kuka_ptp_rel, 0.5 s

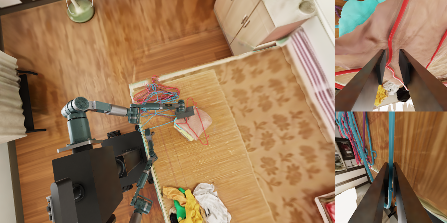R joints -77 111 46 -34 52 33 9, 260 230 43, -1 74 -68, -3 -68 -73, 5. L joints -123 -99 104 -57 -18 76 -100, 627 220 160, 15 -36 -92, 98 -5 18, 20. Camera 425 119 1401, 5 17 -99, 96 -28 0

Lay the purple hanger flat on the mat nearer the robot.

R: PTP_REL {A1 -8.52, A2 -10.46, A3 -8.13, A4 -21.08, A5 -6.43, A6 3.99, A7 12.37}
R: GRIP(0.0)
L: PTP_REL {A1 2.67, A2 4.92, A3 4.68, A4 -13.55, A5 -3.48, A6 9.48, A7 3.78}
L: GRIP(25.6)
